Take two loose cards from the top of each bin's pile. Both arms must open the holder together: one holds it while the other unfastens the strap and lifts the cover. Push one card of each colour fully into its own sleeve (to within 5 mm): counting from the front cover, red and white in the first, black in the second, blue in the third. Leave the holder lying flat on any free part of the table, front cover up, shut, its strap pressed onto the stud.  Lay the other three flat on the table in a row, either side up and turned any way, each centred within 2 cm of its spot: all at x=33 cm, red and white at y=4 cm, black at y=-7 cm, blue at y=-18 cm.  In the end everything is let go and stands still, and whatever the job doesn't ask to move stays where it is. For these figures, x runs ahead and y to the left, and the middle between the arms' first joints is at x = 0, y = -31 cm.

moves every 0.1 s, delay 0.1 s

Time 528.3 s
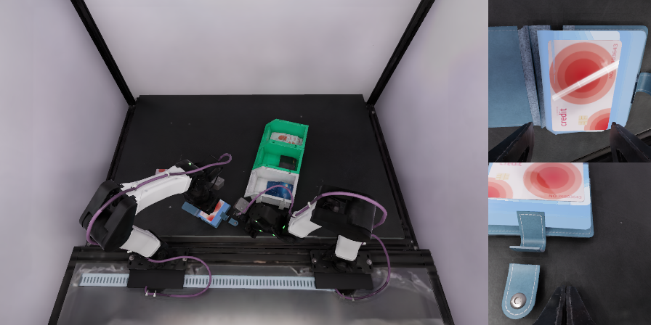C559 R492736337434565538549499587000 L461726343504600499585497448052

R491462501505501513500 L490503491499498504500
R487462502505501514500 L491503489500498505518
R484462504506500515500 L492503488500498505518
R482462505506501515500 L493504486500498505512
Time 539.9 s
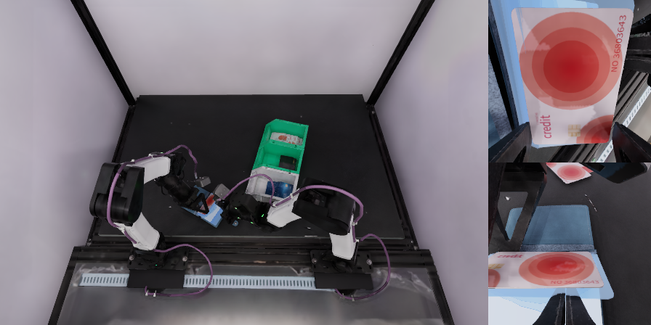C559 R470728349426553542550502586000 L459727340555576465564435460059

R500505501499499496500 L500503499499500500514
R500504500499499497500 L499503499
R500504500 L499503499
R501503500 L499503498
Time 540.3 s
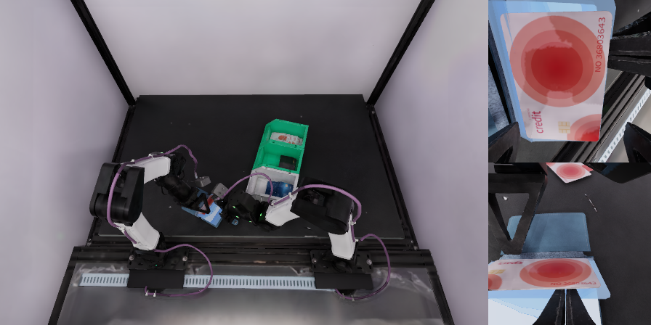C559 R469729349427554541550502586000 L459727340555576466564435459072

R501503500 L499503498
R501502500 L499503498
L498501498
L497500499
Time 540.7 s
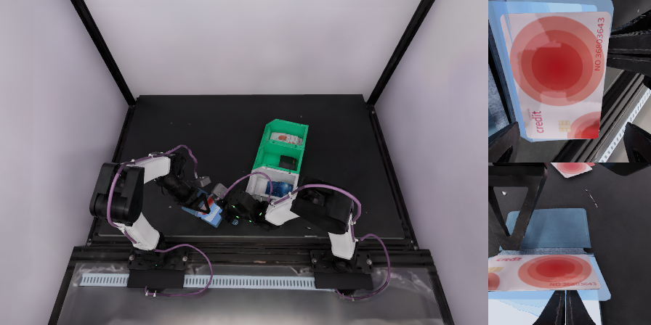C559 R470730349428556541550501587000 L459727340555576466564435459072

R497498501 L492492502
R495497502 L487485505
R492496503 L483479508
R491497504 L480477506498502501500
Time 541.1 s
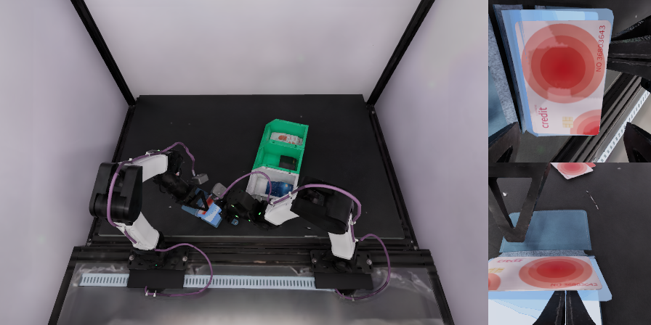C559 R468729350427555541549501587000 L456724344557576469565435460072

R492499504 L472483507500503507500
R493499503 L465488509502504513500
R495500502 L467494507502504514500
R494500502 L464496509503504516500
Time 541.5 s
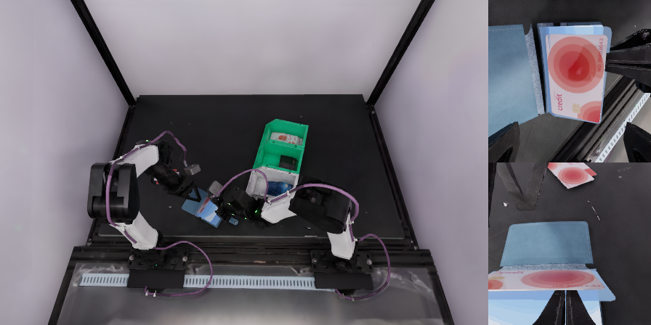C559 R466728351427555541549501587000 L448719350552581473569441457072

R493500502 L461497511503504517500
R493500502 L463497512504503516500
R493499502 L460497515505503517494
R493499502 L460499514504503518494
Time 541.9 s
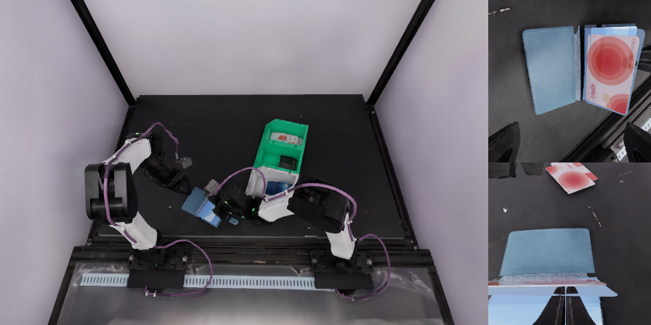C559 R463727352427555541549501587000 L439718356541589479576454453071

R493499501 L462499514504503517500
R490500502 L472500508501503513500
R488501504 L483502500499503508500
R485503506 L491502496498503505500
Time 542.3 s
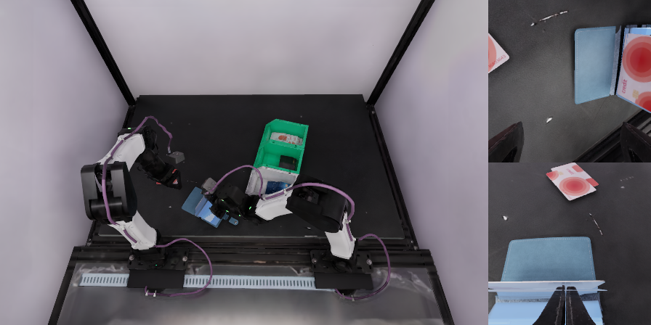C559 R460726354427555541549501587000 L431717361531594484580466451067

R485504506 L494501495498502504500
R487505506 L495501495498502503500
R489506505 L495501496497502503500
R491506504 L496501496498502502500
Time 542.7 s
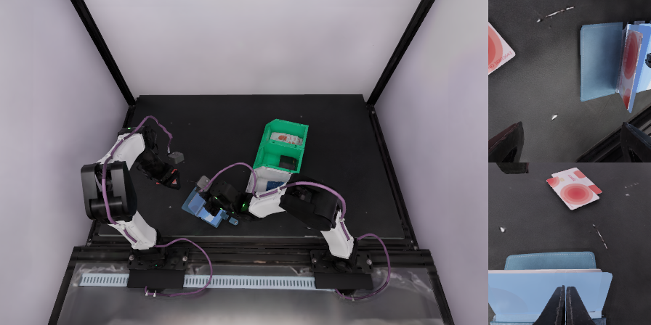C559 R455727356427555541549501587000 L430718361529594483580467450067

R495505502 L497500497
R495504502 L499500498
R495503503
R493503504
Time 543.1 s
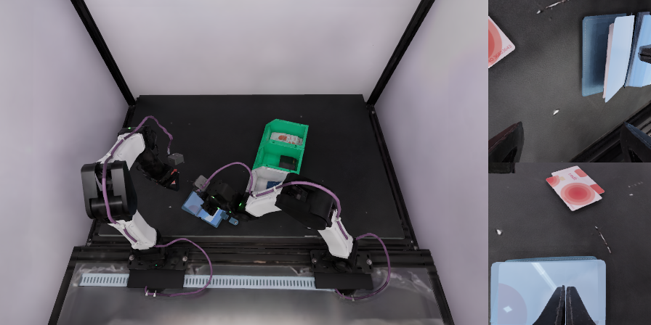C559 R453728357427556540549501587000 L429718360527594481580467449067

R493504504
R496504503
R498503502
hold
